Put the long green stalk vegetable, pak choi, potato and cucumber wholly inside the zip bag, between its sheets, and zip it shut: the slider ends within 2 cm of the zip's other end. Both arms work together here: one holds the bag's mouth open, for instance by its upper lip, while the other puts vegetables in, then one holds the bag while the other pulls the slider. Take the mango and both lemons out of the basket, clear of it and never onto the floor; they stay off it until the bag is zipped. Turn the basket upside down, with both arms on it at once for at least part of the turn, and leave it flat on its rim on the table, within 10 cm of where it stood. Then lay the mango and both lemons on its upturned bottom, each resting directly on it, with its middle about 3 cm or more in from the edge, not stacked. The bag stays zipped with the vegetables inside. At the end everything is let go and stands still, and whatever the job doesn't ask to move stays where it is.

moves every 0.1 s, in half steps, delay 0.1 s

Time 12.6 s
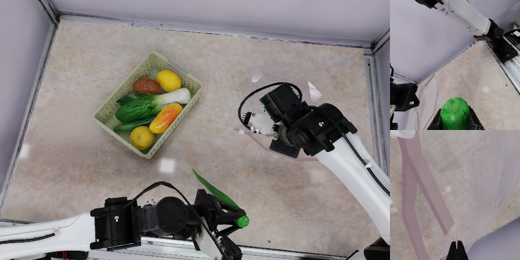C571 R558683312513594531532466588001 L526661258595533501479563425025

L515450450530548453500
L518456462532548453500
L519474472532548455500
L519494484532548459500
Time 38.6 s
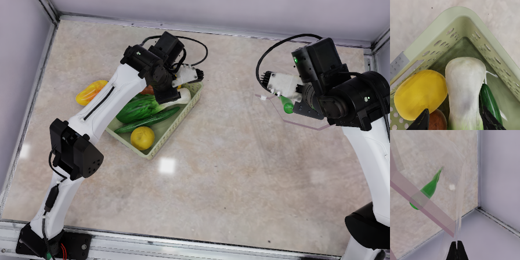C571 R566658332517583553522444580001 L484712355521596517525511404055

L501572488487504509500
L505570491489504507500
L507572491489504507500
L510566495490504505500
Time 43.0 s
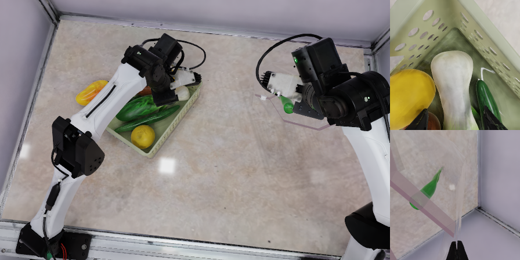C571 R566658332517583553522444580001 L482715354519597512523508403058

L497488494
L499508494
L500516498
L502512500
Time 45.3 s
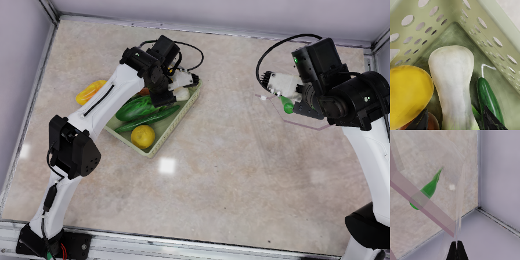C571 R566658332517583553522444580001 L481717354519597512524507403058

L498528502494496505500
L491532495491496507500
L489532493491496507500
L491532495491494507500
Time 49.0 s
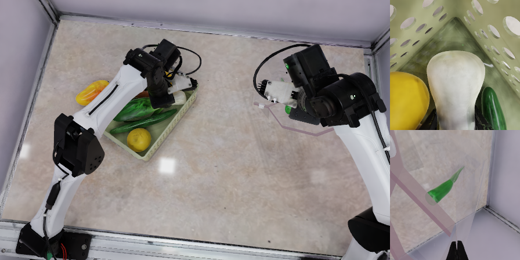C571 R567665330520586547522450584001 L478723351514599504527500404038

R478510464499502510500 L539340526535514468490
R479504472499502510500 L539344528535512468490
R482496482503502510500 L541352532535510468490
R484500481501502510500 L554344521535514466490
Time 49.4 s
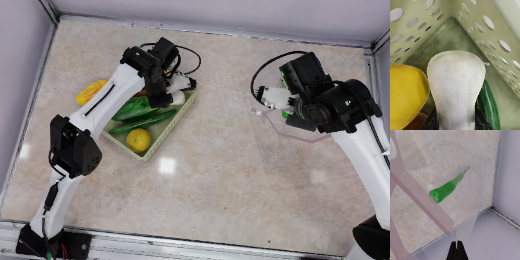C571 R565668327519587545523452584001 L478718350514599505525501403038

R486500481501502508500 L552358519533514467490
R488496481501500506500 L550366521533512467490
R484500477499500508500 L557352511533514465490
R486498479501500508500 L555362511533514467490
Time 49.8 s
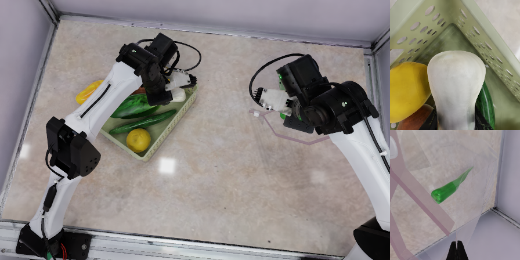C571 R564670326519588544525453585001 L478713350517598506524502403037

R485508473497502508500 L564350502533516465490
R486500477501500508500 L561356506533516465490
R488494481501500508500 L555364513533514467490
R485506473499502508500 L564358498531516465490
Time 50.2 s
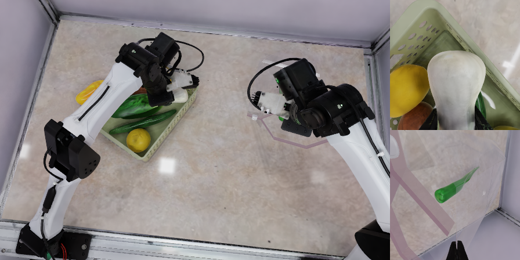C571 R564672324518589541526455586001 L480709348518598506522502402037

R486502475499502508500 L560364502531516465490
R486502477499500506500 L561366504531514465490
R483508471497502508500 L569358489530518461490
R486506475499502508500 L566362496531516463490
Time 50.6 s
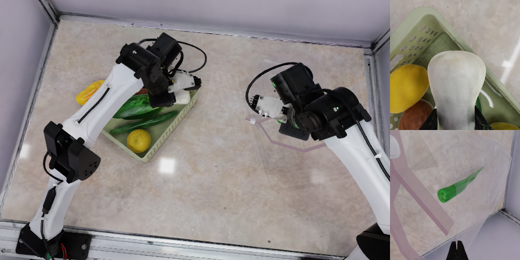C571 R563674322518590540527457586001 L482707346519598506520502402037

R488504475499500506500 L562366498531516463490
R483510471497502508500 L567368484529518463490
R480520462495502509500 L572364471529520463490
R480520464495502509500 L568370475527518463490
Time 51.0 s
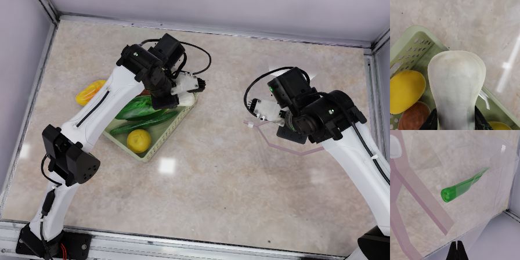C571 R562677320518591537528459587001 L485703342522597506517502401037

R478526460493502509500 L577364464528522461490
R476526460493504511500 L576366458528522459490
R481520466493504511500 L577368448530524455490
R485506473497502508500 L571372467532520455490
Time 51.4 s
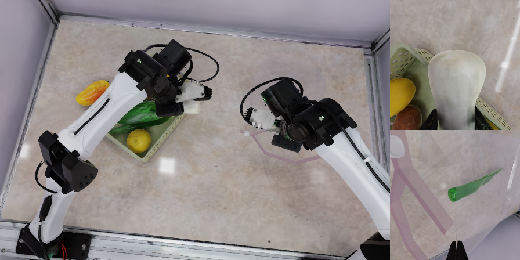C571 R560683315517593532530464588001 L489699334524597503510501401037

R488494483501502508500 L579364468535520448490
R493490487501500506500 L572372495535516450490
R494492484 L573376481535518450490
R494490484 L581370466535520448490
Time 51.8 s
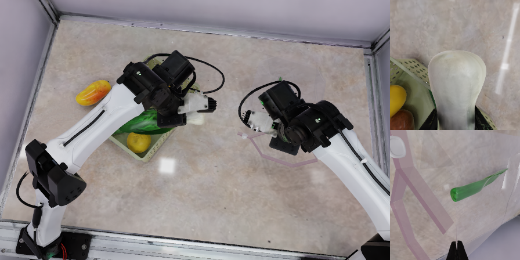C571 R559684314516594531531465588001 L493695326530595504504503400037

R495492486 L574376473533518451490
R495494490 L569374487532516453490
R499500494 L571370485533516449490
R502504496 L571372469533518447490
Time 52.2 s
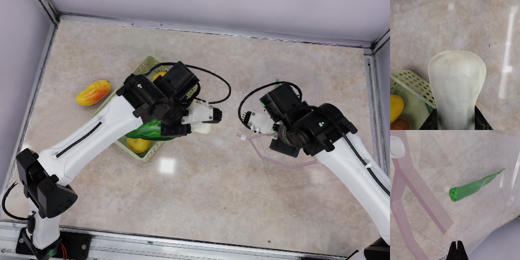C571 R558683313513594532531465588001 L497692320535594506499506400037

R502504498 L575366449535522444490
L574360459533522445490
L569364483531516447490
L567370484529516447490
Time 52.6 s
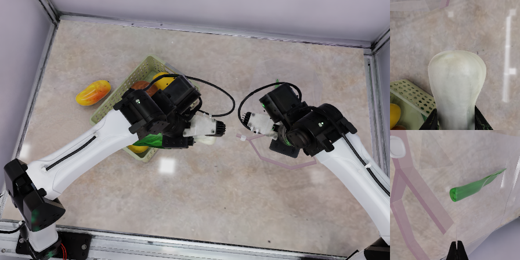C571 R558683313513594532532466588001 L500689312541591507492511401037

L567376463529518447490
L571370441531522443490
L568362451531520443490
L564362476527516445490
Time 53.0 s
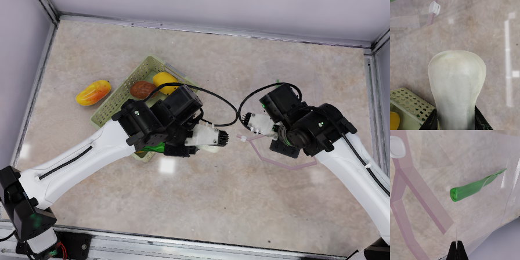C571 R558683312514594531531466589001 L502688307544589507489513401037

L562362478527514443490
L564370460527518443490
L558374460525516445490
L555368471525514447490
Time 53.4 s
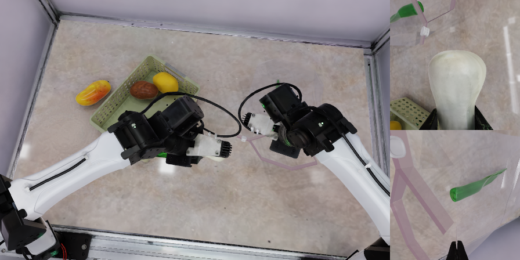C571 R558683312514594531531466589001 L506685300551585507484518403037

L557360468525516443490
L558362452526518441490
L554370453525518445490
L553370465523516448490
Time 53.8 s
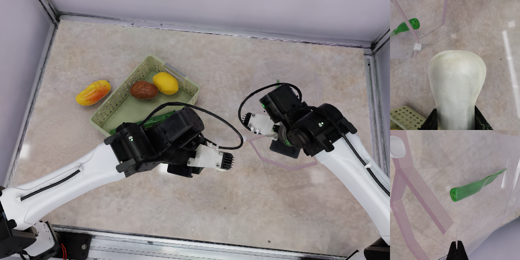C571 R558683312514594531531466589001 L508683294556582507480522405037

L555362467523516444490
L556364450524518439490
L548368453523518444490
L547366463521514446490
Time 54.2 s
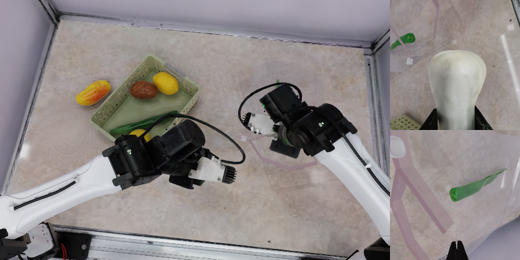C571 R558683312514594531531466589001 L511681288561579506475526407037

L549356463522516442490
L551360447524520437490
L545366449522518442490
L543364464521514444490
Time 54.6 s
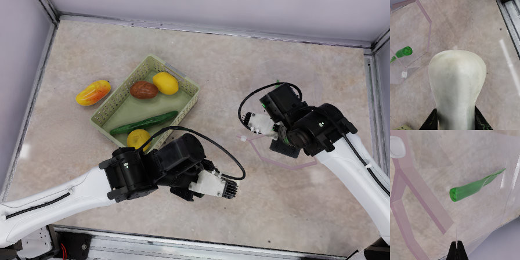C571 R558683312513594532531466589001 L513679281566575504472530409037

L547358461522516440490
L547360445524520437490
L541364448522518442490
L539362464521514444490
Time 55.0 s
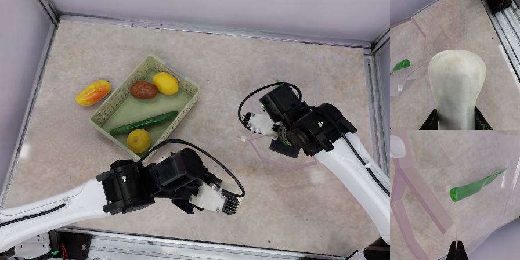C571 R558683312514594531531466589001 L515678274570571502468534412037

L541356464522516438490
L543358446526520433490
L537362450524520437490
L537358462522516442490
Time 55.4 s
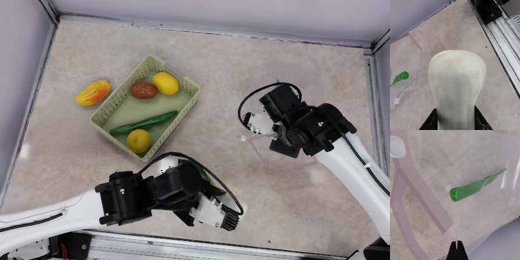C571 R558683312514594531531466589001 L517677268575566499465539415037

L533356489519510444490
L535356470522516438490
L534360473520516440490
L537358448524524431490
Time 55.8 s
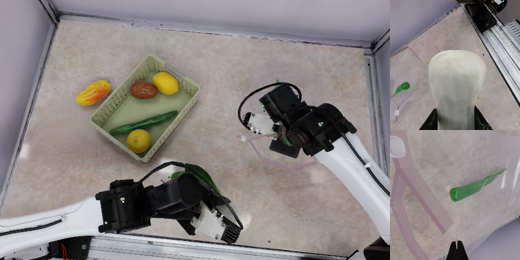C571 R558683312514594531531466589001 L519676264578562498463543417037

L536356456522522436490
L531356465518518438490
L526352479515514444490
L523356486513510447490
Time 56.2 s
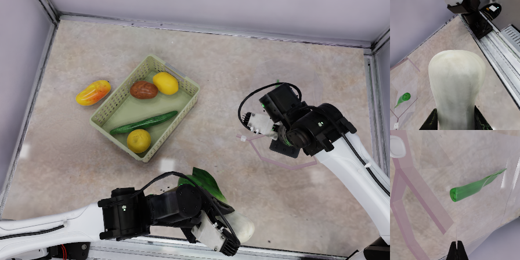C571 R558683312514594531531466589001 L521676260582558496462548421037

L529358467518522438490
L529360467516520438490
L535366450520530432490
L542382452522534432490
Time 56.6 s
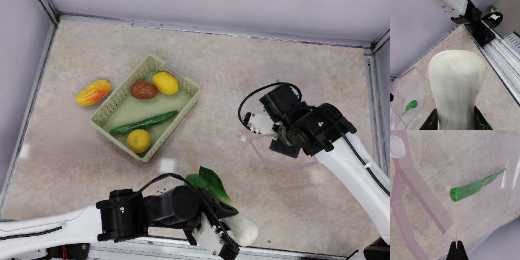C571 R558683312514594531531466589001 L523672258586551493462554425037

L548390453525540427490
L554396461527544423490
L557406466529544423490
L554416475529546423490
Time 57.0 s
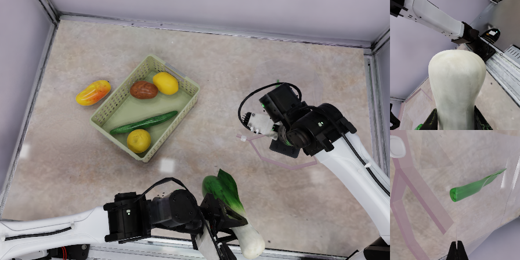C571 R558683312514594531531466589001 L528671253591537482461564434037

L548414479531544421490
L545412488531544421490
L537412488529540423490
L527410487527536429490
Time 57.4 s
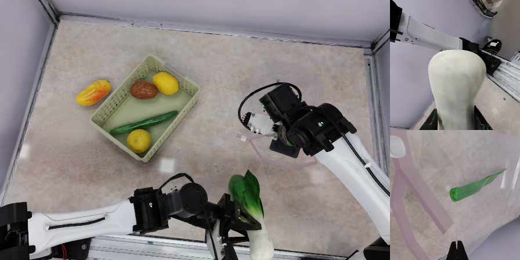C571 R558683312514594531531466589001 L536675252592523468462575445037

L521402490524530433490
L515394491522526438490
L513390493522522440490
L514392497521520442490
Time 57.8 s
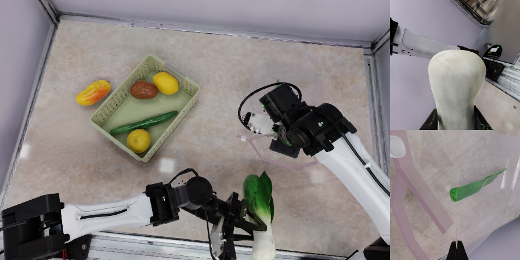C571 R558683312514594531531466589001 L539679251590514458465581453037

L514398499521518444490
L514404499519518446490
L508406499519514452490
L502402498516512454490
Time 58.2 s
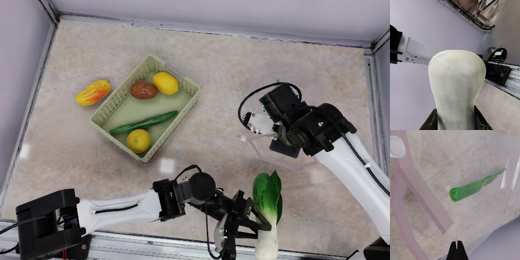C571 R558683312514594531531466589001 L542679252588508452469585457036

L498400496516508458490
L498400496514506458490
L500404498512504463490
L500406498512504463490
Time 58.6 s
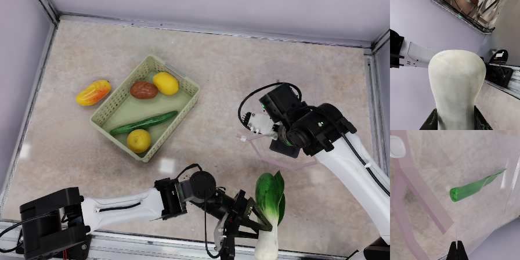C571 R558683312514594531531466589001 L542678251586506450471586459036

L500414500513504467490
L496432498509502473490
L494450501506500479490
L494464499505500485490
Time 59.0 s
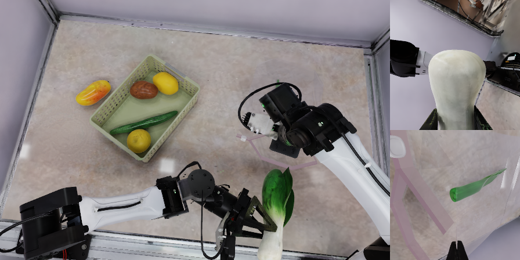C571 R558683312514594531531466589001 L543670251586499448479590463036

L494474499503500490490
L496482500
L498490500
hold
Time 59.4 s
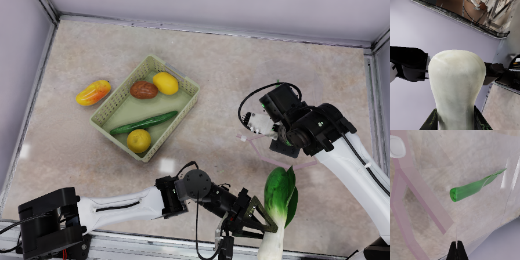C571 R558683312514594531531466589001 L542666251585494448485592465036

L500504502
L500506502
L500506502
L500506502
L500506500
L500506500
L500506500
L502506500
L500506500
L500504500
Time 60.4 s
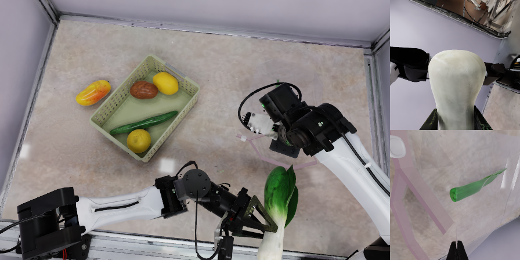C571 R558683312514594531531466589001 L542666251585494448485592465036

hold
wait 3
L506514524
L513526547500498502490
L519538569
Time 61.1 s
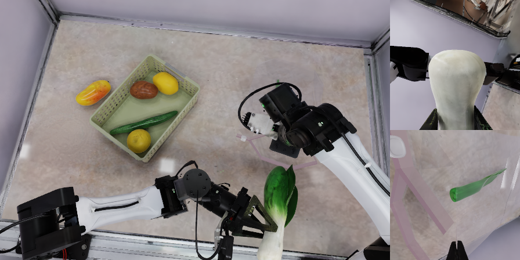C571 R558683312514594531531466589001 L542666252586495449484592465036

L526550578500498502490
L533560573500498504490
L535562567
L536554563502500502490
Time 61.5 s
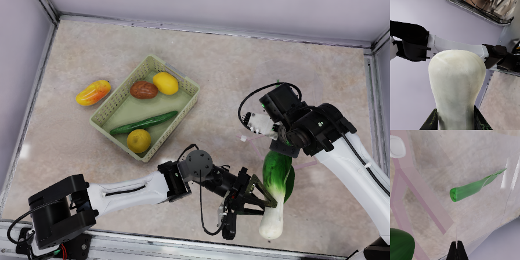C571 R558683312514594531531466589001 L545671265588496453485592464036

L538552565502498502490
L540558562502496504490
L544564562501494506490
R500502496 L549570568501488508490
